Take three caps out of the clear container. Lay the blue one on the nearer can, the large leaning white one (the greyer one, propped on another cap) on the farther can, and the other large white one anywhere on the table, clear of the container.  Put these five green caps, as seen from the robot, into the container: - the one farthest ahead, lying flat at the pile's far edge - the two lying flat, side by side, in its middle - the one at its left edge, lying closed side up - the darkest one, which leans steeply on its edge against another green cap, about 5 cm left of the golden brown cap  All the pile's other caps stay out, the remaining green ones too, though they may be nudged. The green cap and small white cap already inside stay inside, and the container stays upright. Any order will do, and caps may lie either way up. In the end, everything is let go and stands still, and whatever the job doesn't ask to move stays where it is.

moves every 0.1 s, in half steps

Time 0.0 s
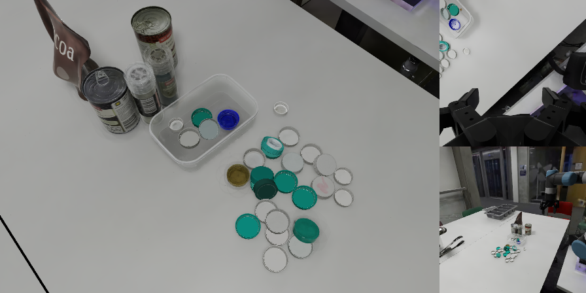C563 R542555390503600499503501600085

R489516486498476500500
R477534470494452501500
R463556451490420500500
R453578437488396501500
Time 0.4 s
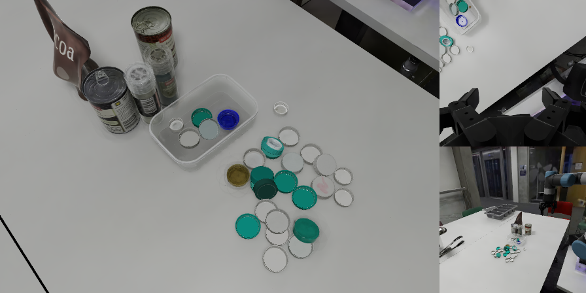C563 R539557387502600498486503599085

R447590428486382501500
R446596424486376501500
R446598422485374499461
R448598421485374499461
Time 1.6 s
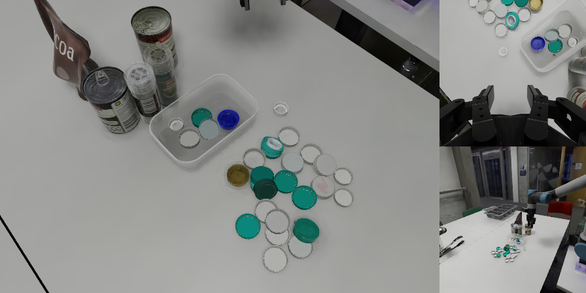C563 R518588359512599490402510486046

R444594424485376499500
R444594424485374499500
R444596424485374499500
R446596424485374499500
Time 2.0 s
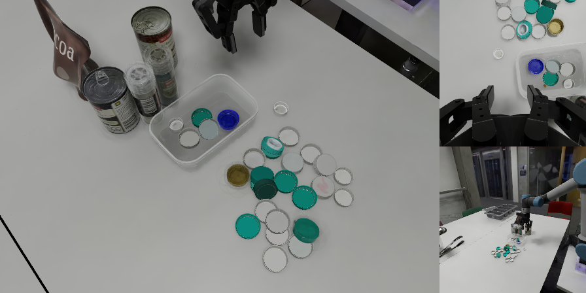C563 R511599350516598491422507438046

R446596424486376501500
R446594424486376501500
R452582433486390501500
R458572442488404501500
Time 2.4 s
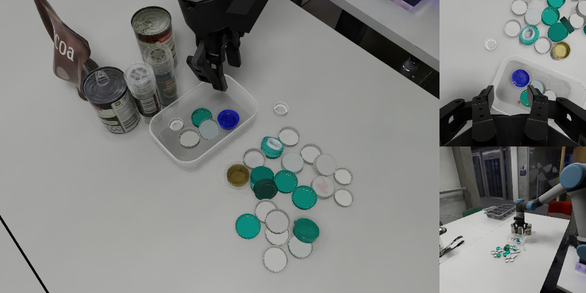C563 R505609341519598494461502408046

R473552461492436500500
R487536478496462499500
R496522491500482498500
R499514496500492498500
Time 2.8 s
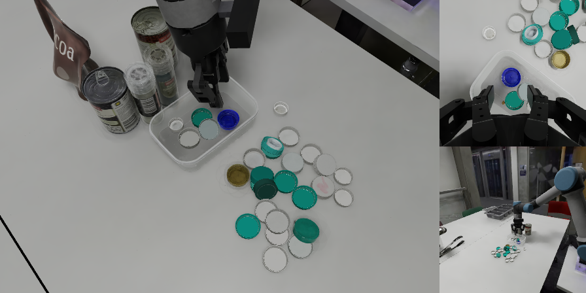C563 R502613338520598495481499402046

R502510500
R502510500
R504508501
R502508502
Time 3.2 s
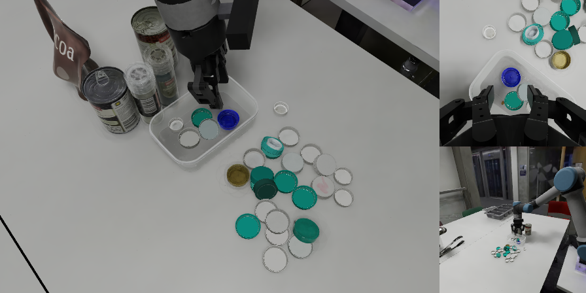C563 R502614338520598496482499402046

R502506502
R502504500
hold
hold
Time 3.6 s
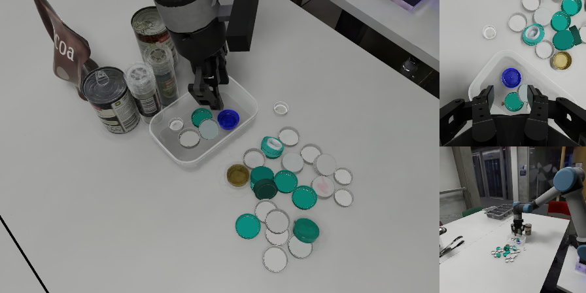C563 R502615338521598496482500402046

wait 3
R512532497
R523566495
R527594494
R530612495
R526600496
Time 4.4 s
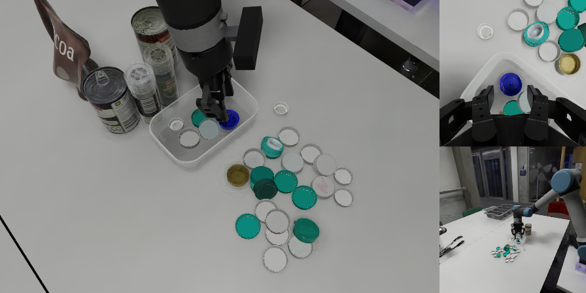C563 R505624337521598496482499402046

R520582498
R514558499
R510538500
R506524501
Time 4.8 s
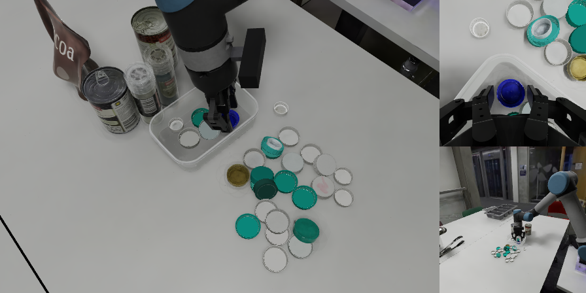C563 R506632337521598496482499402046

R504514501
R504508501
R502504502
R502502502502500500460
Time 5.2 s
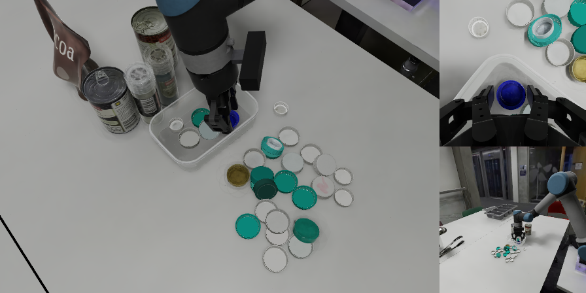C563 R507633337521598496482499402046

R502500502502500500460
R500498502502500500460
hold
R490452502500500500464
